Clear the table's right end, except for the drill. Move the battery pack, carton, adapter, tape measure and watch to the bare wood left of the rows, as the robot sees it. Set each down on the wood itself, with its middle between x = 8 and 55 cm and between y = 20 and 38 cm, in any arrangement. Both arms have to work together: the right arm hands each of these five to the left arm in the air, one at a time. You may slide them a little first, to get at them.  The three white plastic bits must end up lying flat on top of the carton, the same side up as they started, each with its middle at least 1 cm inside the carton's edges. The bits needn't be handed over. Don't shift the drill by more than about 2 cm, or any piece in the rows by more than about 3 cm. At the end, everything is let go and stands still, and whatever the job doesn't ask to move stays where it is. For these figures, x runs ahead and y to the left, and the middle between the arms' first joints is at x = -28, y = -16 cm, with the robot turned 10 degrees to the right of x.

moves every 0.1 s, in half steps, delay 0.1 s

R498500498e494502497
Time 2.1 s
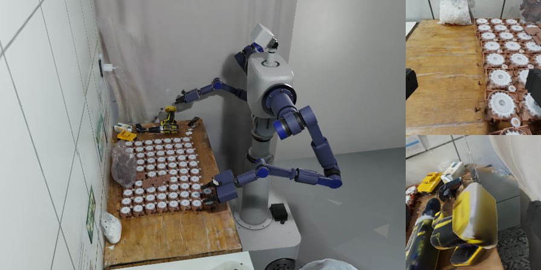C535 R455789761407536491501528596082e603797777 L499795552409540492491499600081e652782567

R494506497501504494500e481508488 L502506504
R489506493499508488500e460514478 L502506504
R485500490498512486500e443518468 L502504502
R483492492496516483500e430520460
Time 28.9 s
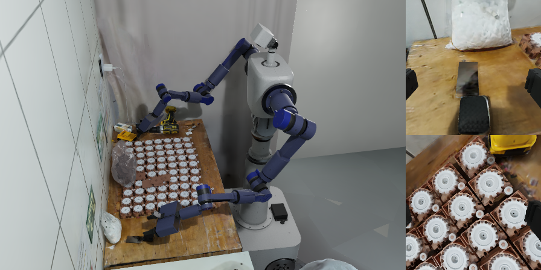C535 R408800686445583512541514590081e505767737 L438807516411545505506501600081e570800562

R438550622527494507500e496514552
R479518548510498501500e498504520
R497502508
hold
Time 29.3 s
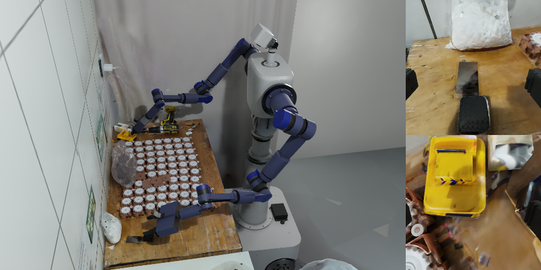C535 R397810708441577524538500593081e504771747 L438807516411545505506501600081e570800562

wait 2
R488504497494502503500
R476506495485504506500
R474506495483504508500
R474508495483502508500
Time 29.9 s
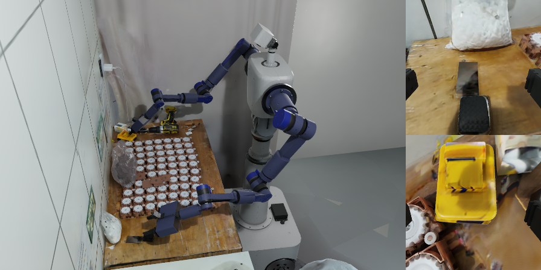C535 R393810706438576519539508592081e504771747 L438807516411545505506501600081e570800562

R478514500492500503500
R481520504
R484520502
R485518504
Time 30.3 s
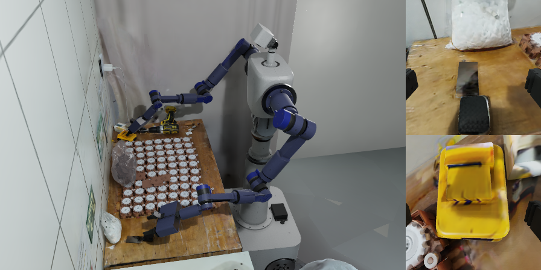C535 R389814707437576516539513591081e504771748 L438807516411545505506501600081e570800562

R483518504
R481520504
R483520504
R485518504
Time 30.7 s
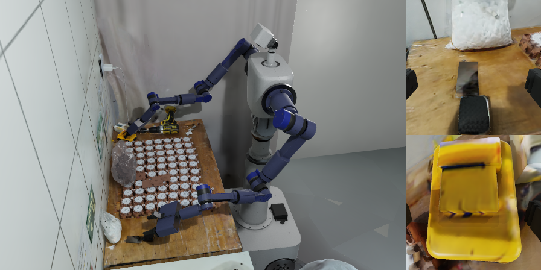C535 R385818708437576516539514591081e502769747 L438807516411545505506501600081e570800562

R488516503
R488514501
R492508501500500500460
R498500500500500500460
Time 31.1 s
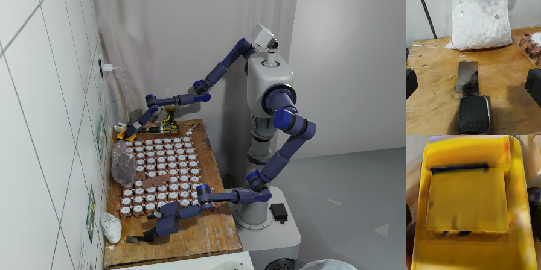C535 R382821708437576516539514591075e501767746 L438807516411545505506501600081e570800562

R500498500500500500460
R500500500500500500460
R500500500500500500460
R500500500500500500460
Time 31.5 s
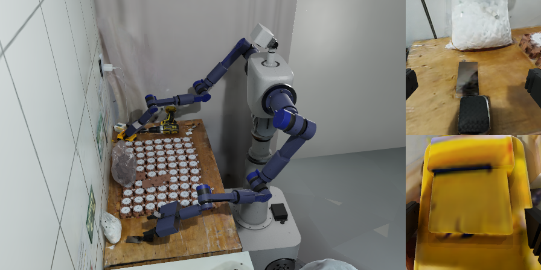C535 R382821708437576516539514591065e501767746 L438807516411545505506501600081e570800562

R508474497
R519450494
R523442494
R523442494
